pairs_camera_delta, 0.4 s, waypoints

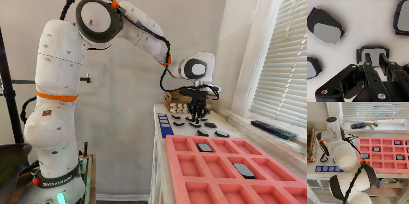R 229 102 665, -7 96 26, -58 -25 77, 21. Camera 286, 7 -96 -26

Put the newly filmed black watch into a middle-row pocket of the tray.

position x=+0 y=+0 z=+0 grip=+47
